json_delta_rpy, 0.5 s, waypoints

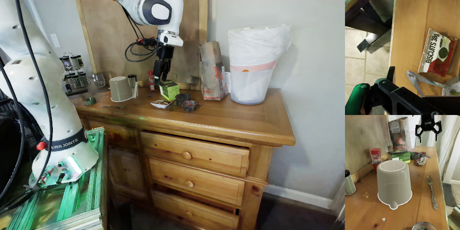R 389 160 139, -26 4 -96, 59 80 -12, 87. Camera 208 -582 366, 26 85 -46, 94 -33 -8

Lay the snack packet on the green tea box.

{"arm": {"position": {"x": 10.5, "y": 27.1, "z": -115.4}, "rotation": {"roll": -0.7, "pitch": -1.1, "yaw": -15.7}}}
